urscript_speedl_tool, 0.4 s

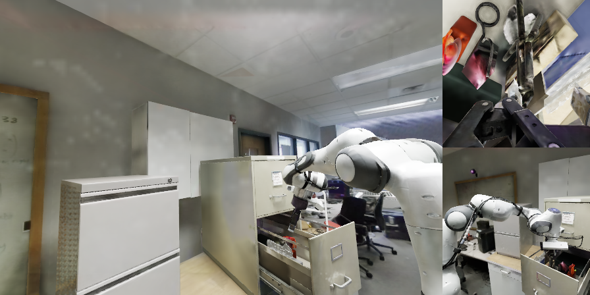R 346 332 939, -31 94 15, -44 0 -90, 61. Camera 729, 0 -10 100, 100 3 0

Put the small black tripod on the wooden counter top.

speedl(in_tool([-0.023, -0.028, 0.158, -0.01, -0.14, -0.04]), a=5)
rq_move(78)
